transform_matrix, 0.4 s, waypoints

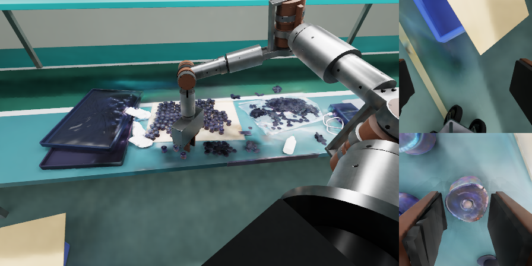R 585 -320 24, 0 0 -100, 39 -92 0, 29. L 563 459 -35, 24 2 -97, 64 -76 15, 72. Base. Head -35 43. Camera 138 -45 582, 59 -43 -68, -58 -81 0
right matrix: 0.923 0.386 0.004 0.585 0.386 -0.923 0.002 -0.320 0.004 0.000 -1.000 0.024; gripper: 0.029
left matrix: 0.731 0.639 0.239 0.563 0.655 -0.755 0.015 0.459 0.190 0.145 -0.971 -0.035; gripper: 0.072
base: 0.000 0.000 0.000
head: -0.619 0.750

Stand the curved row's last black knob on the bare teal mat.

right matrix: 0.923 0.386 -0.001 0.584 0.386 -0.923 -0.007 -0.322 -0.004 0.006 -1.000 0.025; gripper: 0.036
left matrix: 0.731 0.639 0.238 0.563 0.655 -0.755 0.016 0.459 0.190 0.145 -0.971 -0.035
head: -0.616 0.750
